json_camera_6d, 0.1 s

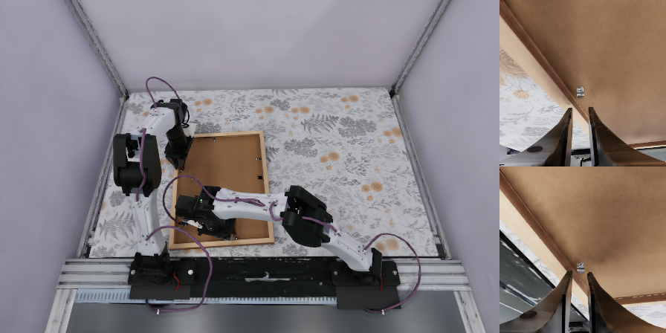R -63 217 943, 4 49 87, 25 -85 47, 15. L -249 -4 1063, 2 54 84, 97 20 -14, 15. Camera 959, -2 -49 -87
{"right": {"position": [-0.063, 0.217, 0.943], "rotation": [-0.966, -0.201, 0.161, 0.254, -0.846, 0.469], "gripper": 0.015}, "left": {"position": [-0.249, -0.004, 1.063], "rotation": [0.243, -0.817, 0.522, 0.970, 0.196, -0.144], "gripper": 0.015}}

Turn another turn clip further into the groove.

{"right": {"position": [-0.003, 0.181, 0.903], "rotation": [-0.969, -0.195, 0.149, 0.243, -0.849, 0.469], "gripper": 0.020}, "left": {"position": [-0.205, -0.064, 1.061], "rotation": [0.127, -0.908, 0.400, 0.991, 0.102, -0.084], "gripper": 0.015}}
